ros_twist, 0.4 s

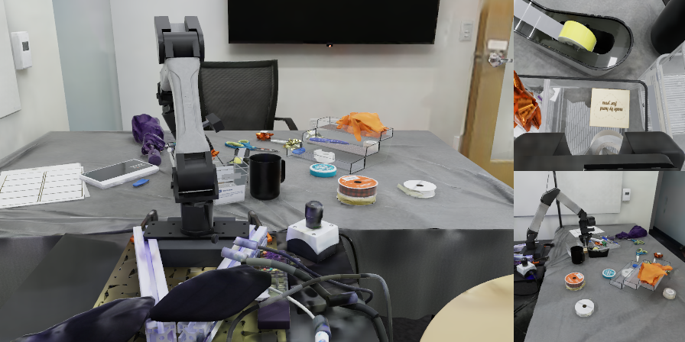R 387 69 27, 14 -38 -91, -95 -32 -2, 16. Camera -841 -113 465, 95 0 -32, 0 -100 0

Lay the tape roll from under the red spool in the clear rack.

twist: {linear: {x: 0.033, y: -0.060, z: 0.187}, angular: {x: 0.01, y: 0.08, z: 0.20}}
gripper: {position: 0.000}
